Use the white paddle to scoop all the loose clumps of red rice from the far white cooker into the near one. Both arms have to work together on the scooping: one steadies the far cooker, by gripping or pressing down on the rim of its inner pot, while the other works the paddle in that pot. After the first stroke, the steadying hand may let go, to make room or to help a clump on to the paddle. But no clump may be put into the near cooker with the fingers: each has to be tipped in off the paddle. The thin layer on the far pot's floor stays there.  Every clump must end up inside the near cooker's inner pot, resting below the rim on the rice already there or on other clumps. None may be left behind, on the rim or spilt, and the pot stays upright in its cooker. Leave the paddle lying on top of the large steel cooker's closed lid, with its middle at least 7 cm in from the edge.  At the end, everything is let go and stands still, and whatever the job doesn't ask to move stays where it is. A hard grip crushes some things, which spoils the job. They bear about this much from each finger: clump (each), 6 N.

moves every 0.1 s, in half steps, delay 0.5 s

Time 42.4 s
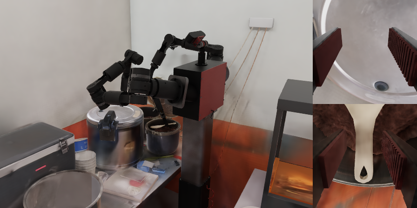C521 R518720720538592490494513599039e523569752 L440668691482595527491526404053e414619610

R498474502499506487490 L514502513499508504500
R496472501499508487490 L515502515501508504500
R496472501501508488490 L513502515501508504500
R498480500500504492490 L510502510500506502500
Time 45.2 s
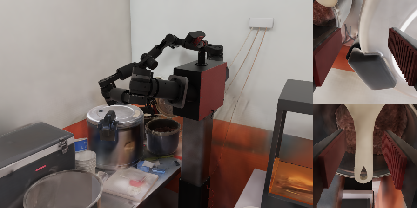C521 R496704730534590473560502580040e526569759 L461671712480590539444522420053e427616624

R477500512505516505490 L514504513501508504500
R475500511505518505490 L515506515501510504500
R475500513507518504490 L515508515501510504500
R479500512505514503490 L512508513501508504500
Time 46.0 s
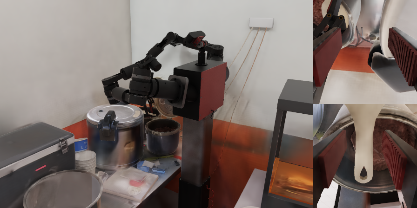C521 R485704735521594474578500562040e528566760 L468672719480588543431518430053e431616627

R478500510505516503490 L509516508501508504500
R475500513505518505490 L507522508503510507500
R475500513507518506490 L507526508503510507500
R480500510505514503490 L505522505501508504500
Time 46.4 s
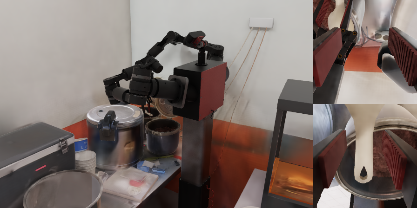C521 R480704737515596476586500552040e528564760 L470674722480587545426516435053e432616627

R489498506502506502490 L505522507501508504500
L505526507503508507500
L505528507503508507500
L505524505501508506500
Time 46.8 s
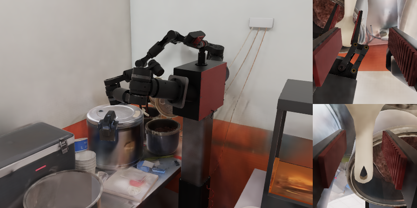C521 R475704740509597478592500539040e529563759 L472677724479585548421514440053e433617628

L505522505501508506500
L505526505503508507500
L505528505503508507500
L505526505501508504500
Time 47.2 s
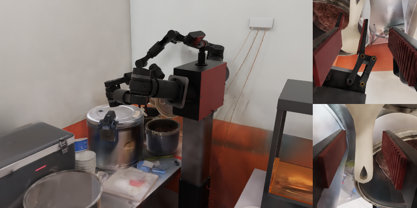C521 R473704740507598479593501535040e529562759 L473682725478584550417512445053e433620627

L503522505501506504500
L503518505503506505500
L504518503501506504500
L504518503501506504500
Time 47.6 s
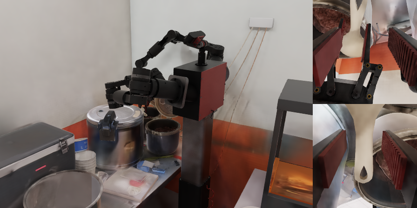C521 R473704740507598479593501535040e529562759 L474687727477582553414508450053e434622626

L501516504501504504500
L502514502502504502500
L502510500
L500510502500504502500
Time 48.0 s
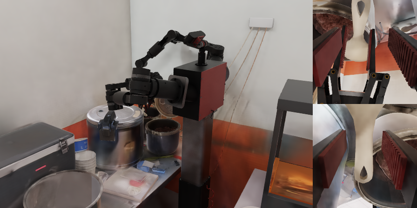C521 R473704740507598479593501535040e529562759 L475691728478580555411506455053e434624626

L502510502
L502508502502502502500
L502508502
L502508500500502502500
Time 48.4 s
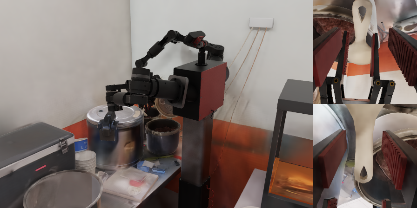C521 R473704740507598479593501535040e529562759 L476694729478579557409504458053e434625625

L502508500500504502500
L502506502
L502506500
L500504500502502502500
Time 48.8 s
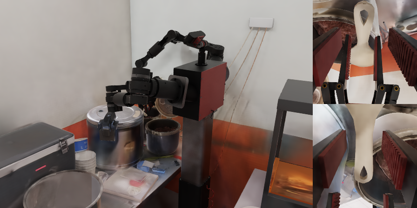C521 R473704740507598479593501535040e529562759 L476696729478579558408503460053e434626625

L500504500
L502506500
L502506502
L500506502500502502500
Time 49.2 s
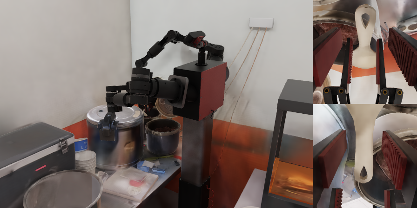C521 R473704740507598479593501535040e529562759 L477697729478579558408502462053e434627625

L500504502
L500504500
L500504500
L502506500502502500500
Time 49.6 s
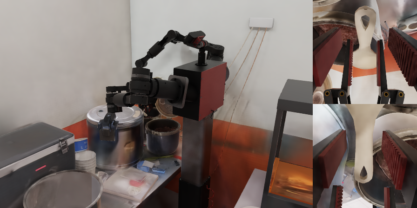C521 R473704740507598479593501535040e529562759 L477698730478578559407501463053e434627625

L502504500
hold
hold
hold
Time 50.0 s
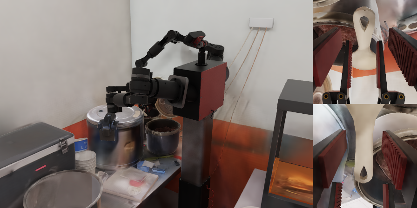C521 R473704740507598479593501535040e529562759 L477699730477578559407501463053e435627625

hold
L499506506
L496512509
L494514509
